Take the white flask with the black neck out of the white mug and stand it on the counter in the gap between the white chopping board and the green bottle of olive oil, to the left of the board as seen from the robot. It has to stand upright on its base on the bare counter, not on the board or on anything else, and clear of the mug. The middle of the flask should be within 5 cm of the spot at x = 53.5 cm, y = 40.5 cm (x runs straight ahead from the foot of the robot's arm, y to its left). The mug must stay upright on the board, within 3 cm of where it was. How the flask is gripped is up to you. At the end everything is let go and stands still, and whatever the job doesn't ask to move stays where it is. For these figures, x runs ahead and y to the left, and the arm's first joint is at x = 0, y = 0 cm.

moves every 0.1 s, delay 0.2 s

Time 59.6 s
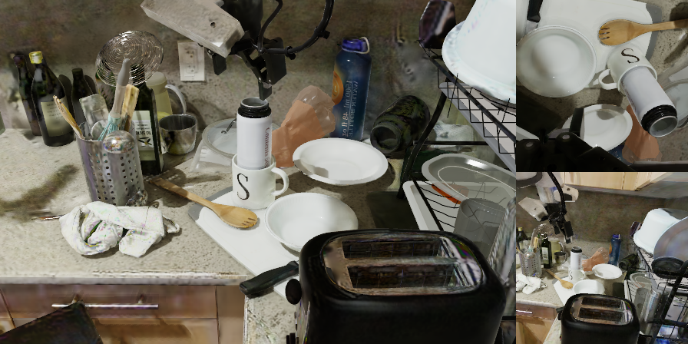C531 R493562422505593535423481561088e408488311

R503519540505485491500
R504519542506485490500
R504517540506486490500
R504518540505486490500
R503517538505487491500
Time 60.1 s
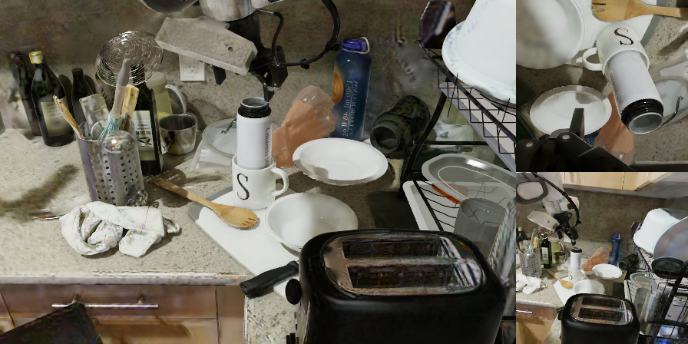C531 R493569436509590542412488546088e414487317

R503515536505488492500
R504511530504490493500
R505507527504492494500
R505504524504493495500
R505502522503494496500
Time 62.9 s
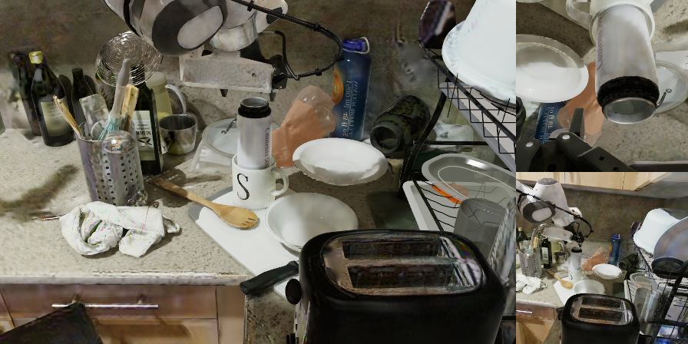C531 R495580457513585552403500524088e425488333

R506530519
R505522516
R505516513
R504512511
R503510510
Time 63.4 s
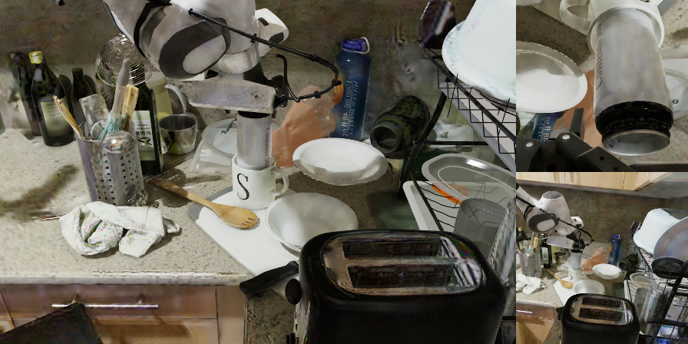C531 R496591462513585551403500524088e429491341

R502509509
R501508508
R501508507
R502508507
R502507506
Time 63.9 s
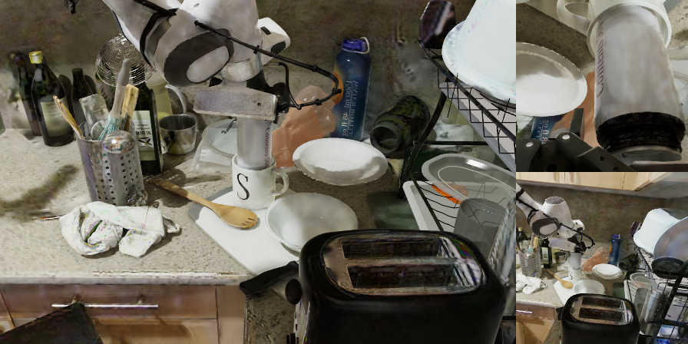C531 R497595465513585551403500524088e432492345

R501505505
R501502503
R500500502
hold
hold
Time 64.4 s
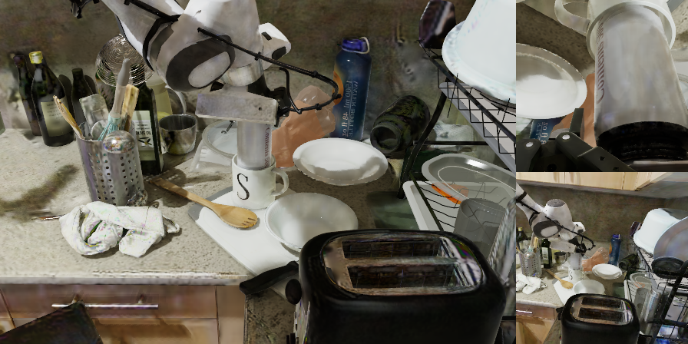C531 R497597467513585551403500524088e433493347

hold
R500500501500500500460
R500500500500500500460
R500500500500500500460
R501500500500500500460
R501500500500500500460
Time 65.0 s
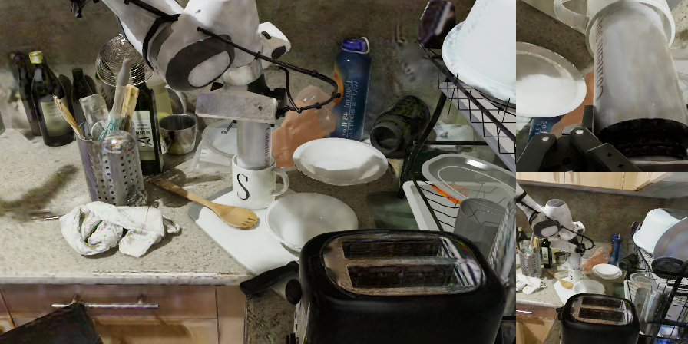C531 R497597467513585551403500524072e433493347

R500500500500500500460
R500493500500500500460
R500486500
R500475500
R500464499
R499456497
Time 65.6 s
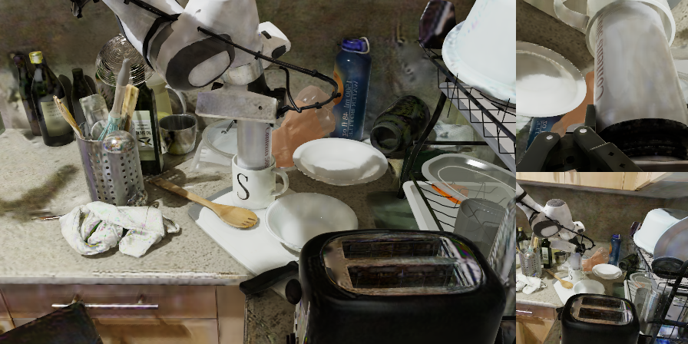C531 R497596467513585552403501524070e432493347

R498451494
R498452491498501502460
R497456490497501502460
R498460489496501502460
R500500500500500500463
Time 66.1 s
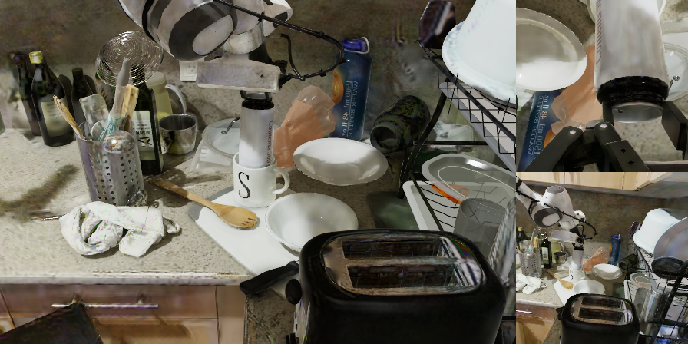C531 R498581470513583554403501523042e430491343

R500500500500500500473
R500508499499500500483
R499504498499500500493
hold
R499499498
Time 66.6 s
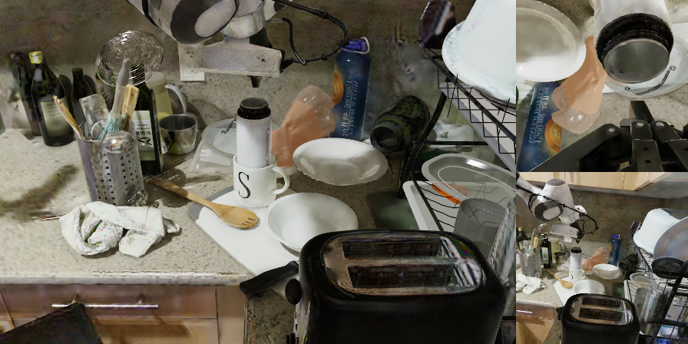C531 R498577470513583555403500523000e429491341

R499499498
R498502492499500500540
R496504485499500500540
R495507479498501500540
R494509473498501500540
R493509469498501500540
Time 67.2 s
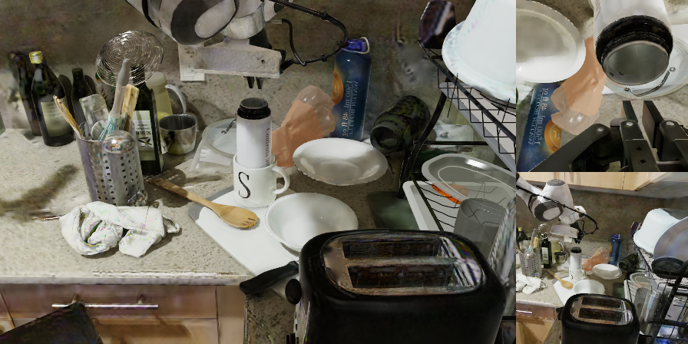C531 R497578470513583554403500522018e429491341

R493508467498501501540
R492507467498501501540
R493507467498501501536
R495513478499501500527
R498520490499501500517
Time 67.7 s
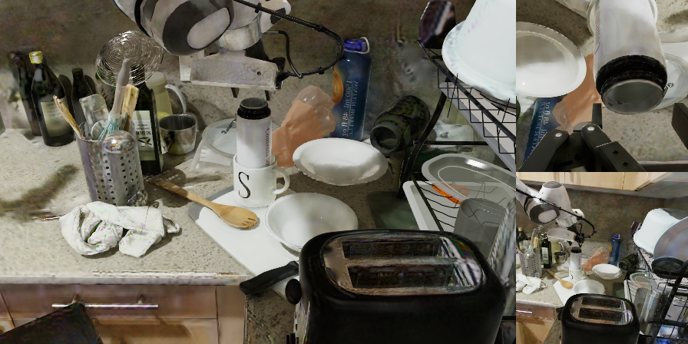C531 R496581463512584552403500523066e428490338

R501525500500501500508
R502527506
R502526510
R502520508
R502515509
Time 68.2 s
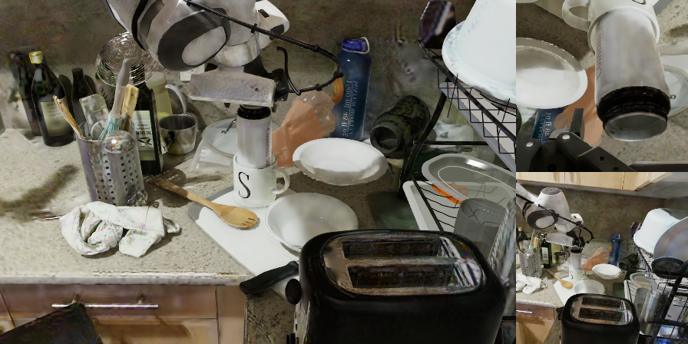C531 R496588461513585551403500524088e428490339

R502511509
R502509509
R502509508
R502509508
R502509508
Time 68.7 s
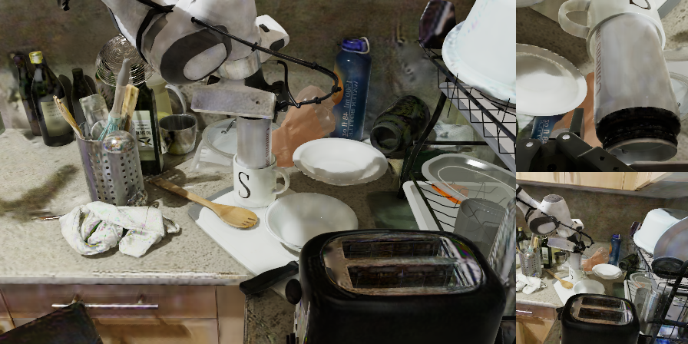C531 R496593463513585551403500524088e430491343

R502508508
R502506506
R501504505
R501502504
R500501503
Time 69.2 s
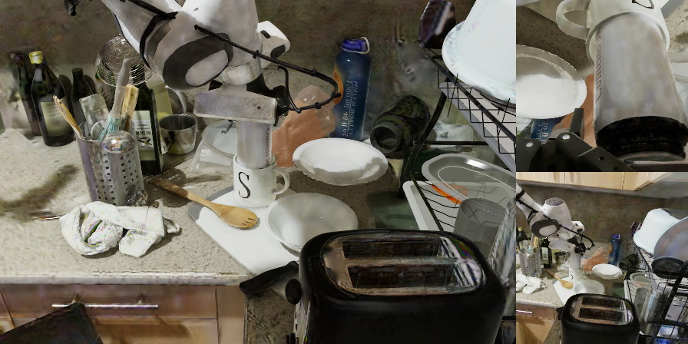C531 R497596465513585551403500524088e432493345

R500500502
hold
hold
R500500501500500500460
R500500501500500500460
R500500501500500500460
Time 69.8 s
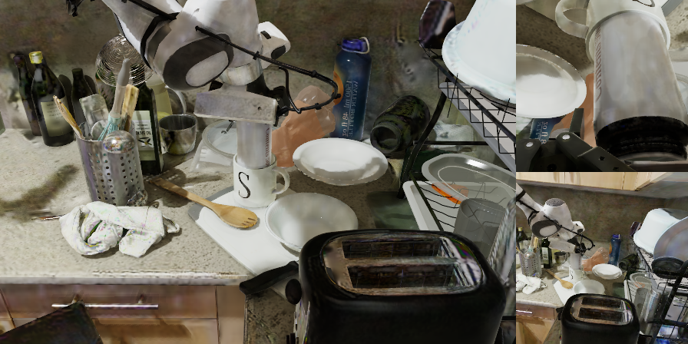C531 R497596465513585551403500524086e432493346

R500500500500500500460
R500500500500500500460
R500500500500500500460
R500493500500500500460
R500486500
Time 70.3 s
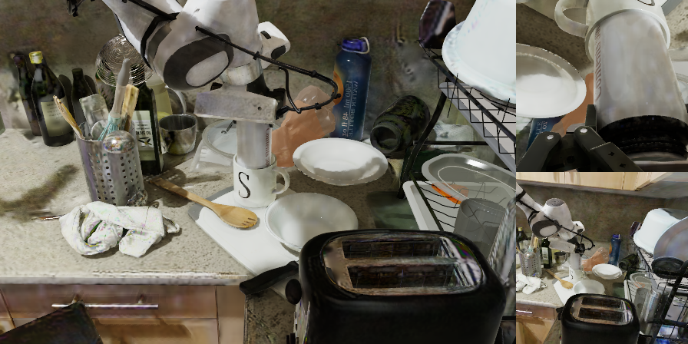C531 R497596466513585551403500524070e432493346

R500475500
R500464499
R499456497
R498451494
R498450492
R498450491
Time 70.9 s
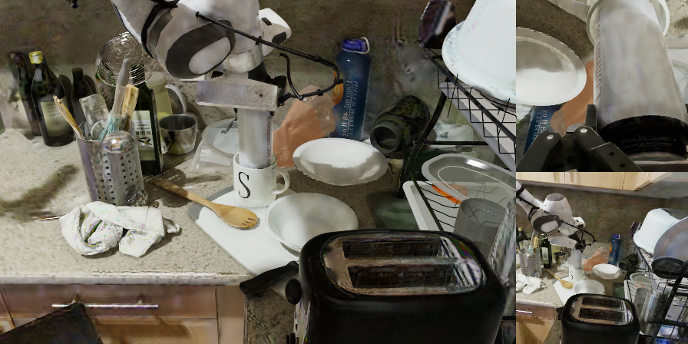C531 R497590468513584553403501523070e431492344

R498452490497501501490
R498454490497502501490
R499466489497502501490
R500478489497502501490
R500489489497502501490
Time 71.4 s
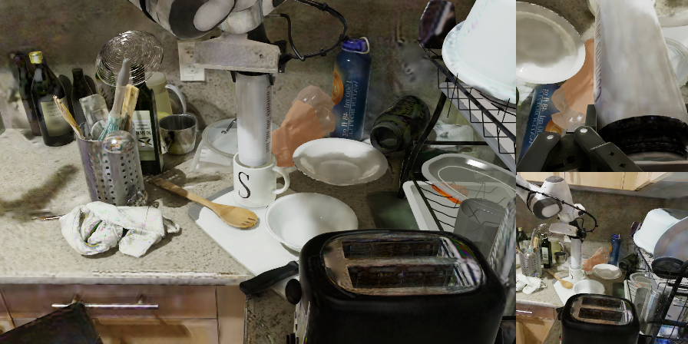C531 R497574468513584553403500522070e428490339

R501494489497502501490
R501495490497502501490
R501495490497502500490
R501494491
R500494494
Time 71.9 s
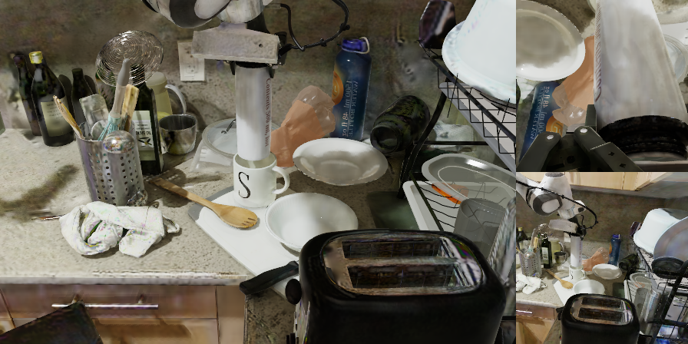C531 R497571468512584553403500523070e427490337

R499495496
R499498498
hold
R500503500
R500503500
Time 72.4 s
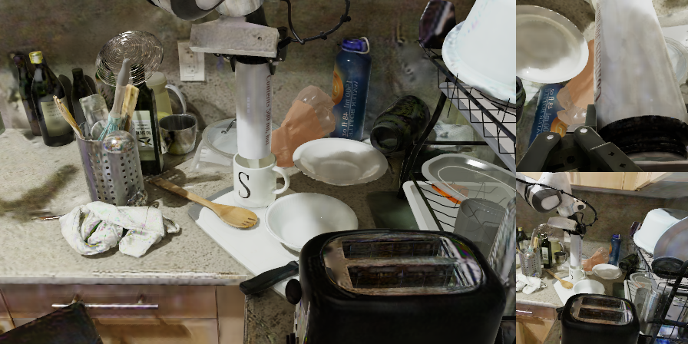C531 R497569466513585551403500524070e426489336

R500503500
R500502500
hold
hold
hold
hold
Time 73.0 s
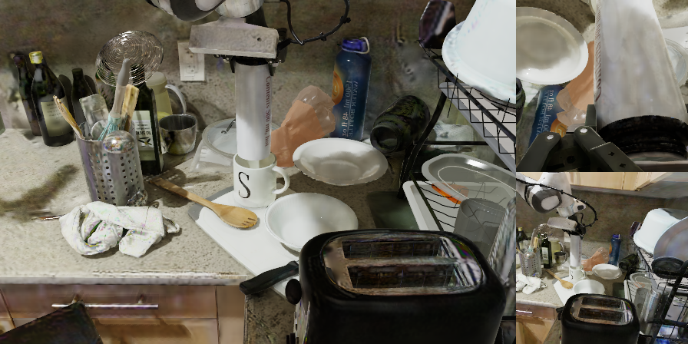C531 R497570465513585551403500524070e426489336

R488500509500493500490
R476500516500487500490
R464500524501481500490
R457499530501477501490
R464498527501480502490
R465498529501480502490
R465498531502479502490
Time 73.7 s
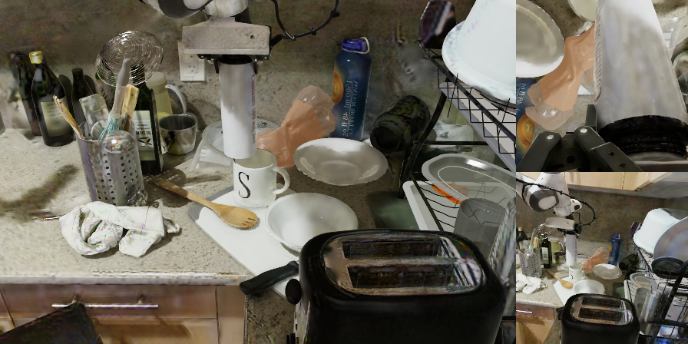C531 R487570470506586551400502508070e426489337

R470499528502481502490
R469506529502480502490
R468514529502478502490
R473514526502481502490
R477523524502480503490
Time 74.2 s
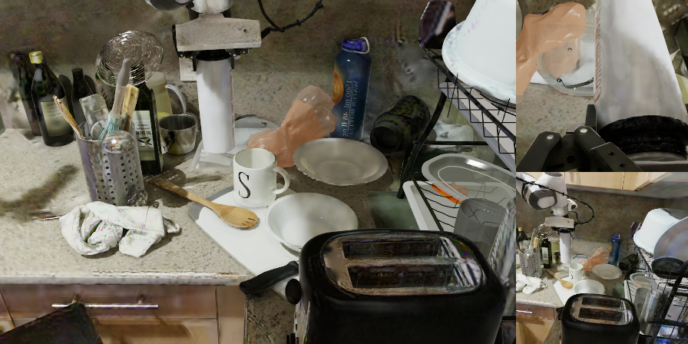C531 R475572476494586551401502486070e426490340

R481531521502479503490
R486528518502482503490
R491533516502487503490
R494533514503492503490
R496532513503495502490
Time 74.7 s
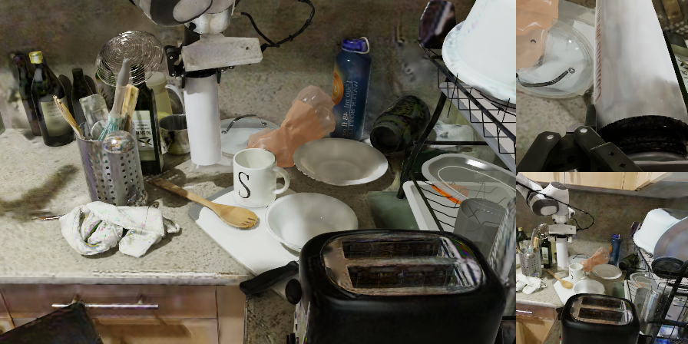C531 R467582481483587547407501464070e429493347

R498528512504498502490
R499519511504499501490
R500515509504499501490
R500513508504500501490
R500512507504500501490
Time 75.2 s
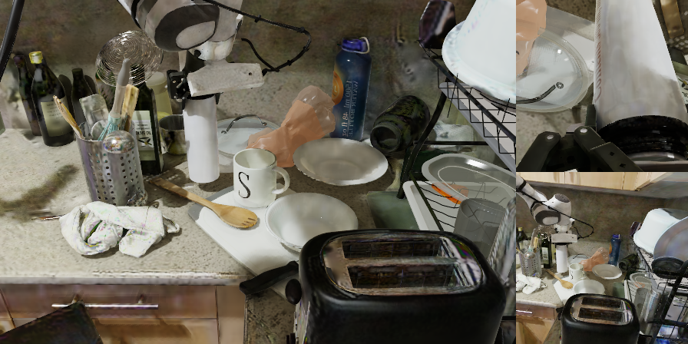C531 R466594482479587545409499460070e432496353

R500511506504500501490
R500511505504500501490
R500510505504500501490
R500509505504500501490
R500509505503500500490
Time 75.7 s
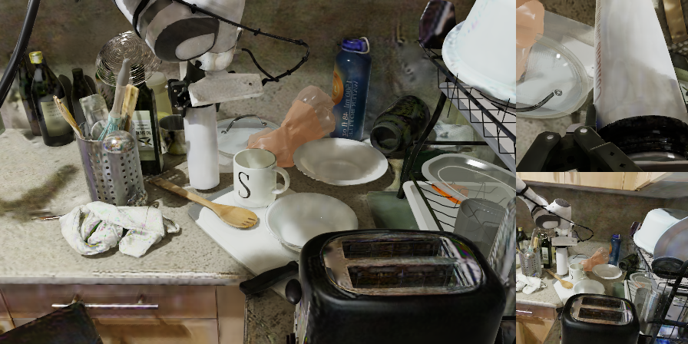C531 R466599483479586546409499460070e433497355

R501507505503500500490
R501504505503500500490
R501502505504500500490
R500501505504500501490
R500501505503500501490
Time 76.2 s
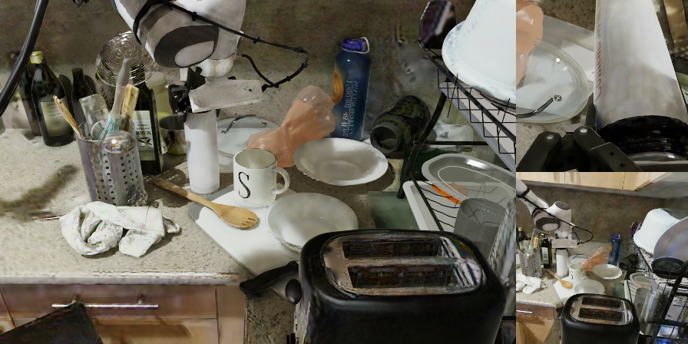C531 R466601483479587546408499460070e434497356

R500501505503500501490
R501501504
R500501503
hold
hold
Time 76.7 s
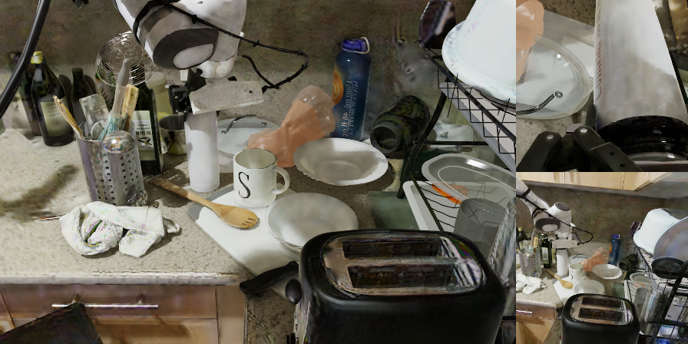C531 R466601484479585548408500460070e434498356

R500501500500499500519
R500501500500499500519
R500500500500500500519
R500500500500500500512
hold
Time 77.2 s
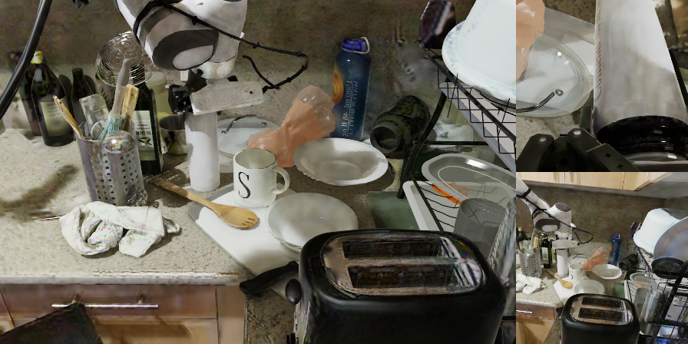C531 R466601484479585548409500459081e434498356

hold
R503490494
R505479487
R509459478
R511442468
R509432462
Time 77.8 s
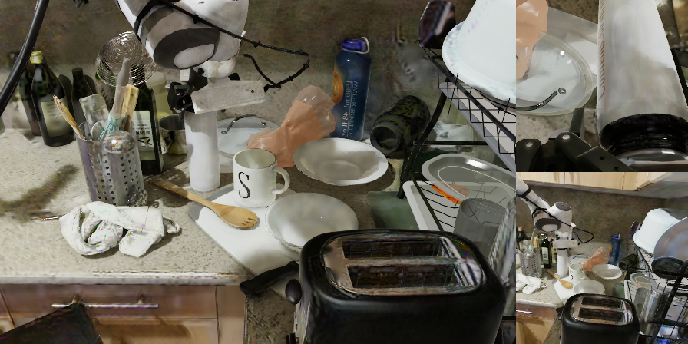C531 R467599484479584549408501460088e434497354

R508430459497499500500
R503452465496500500500
R499475473495500500500
R496495480495501501500
R496505485494501501500
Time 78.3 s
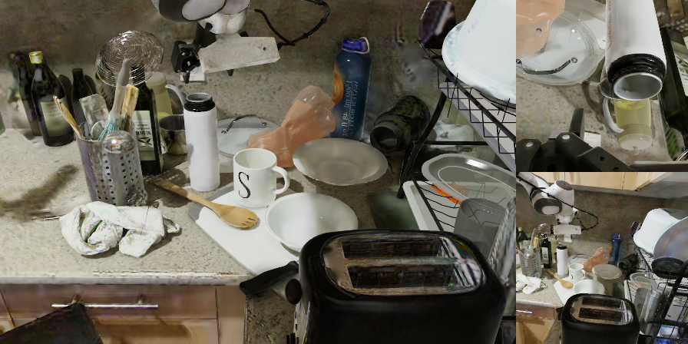C531 R472576477479583552409503459088e430492344

R497506486494501501500
R498504488495501500500
R499501490496500500500
R499499493
R498497495
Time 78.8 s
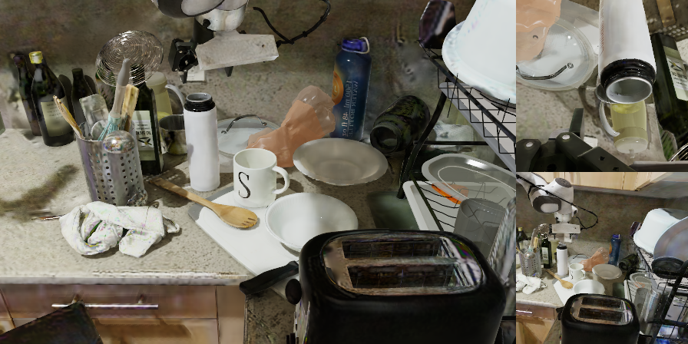C531 R472577474479584549409501459088e429491342

R498498498
R498499500
hold
hold
hold
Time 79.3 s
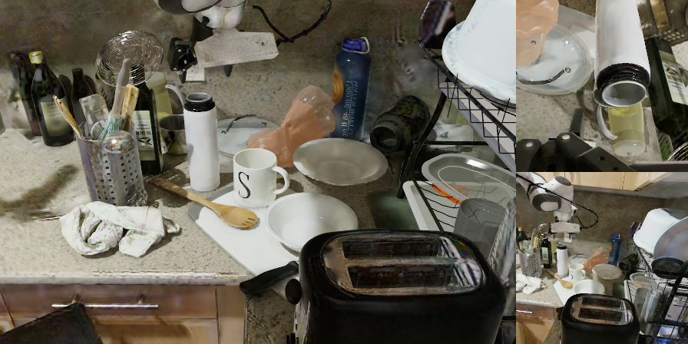C531 R471576472478585548409500459088e428491341

hold
hold
hold
hold
hold
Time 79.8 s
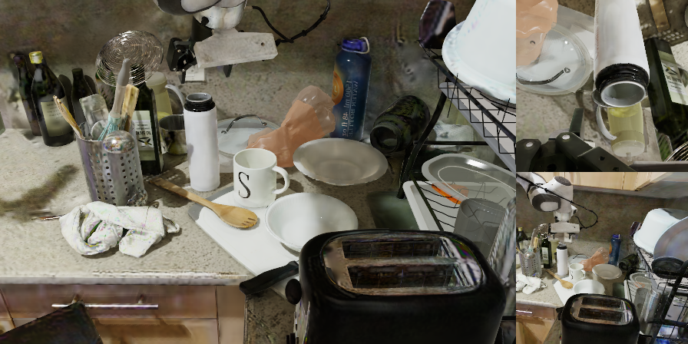C531 R471576472478585548409500459088e428491341

hold
hold
hold
hold
hold
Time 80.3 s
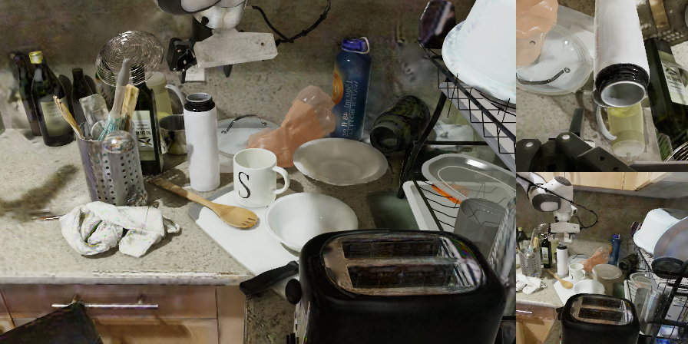C531 R471576472478585548409500459088e428491341

hold
hold
hold
hold
hold
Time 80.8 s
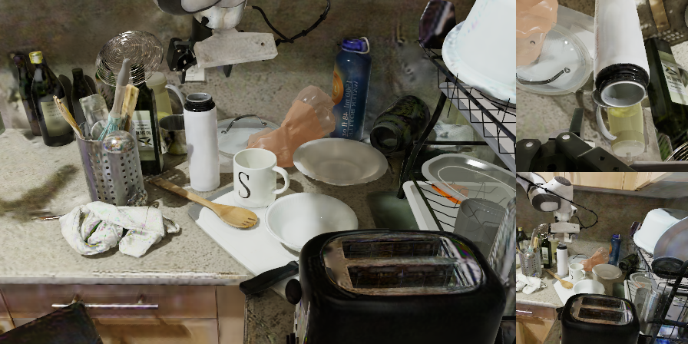C531 R471576472478585548409500459088e428491341

done
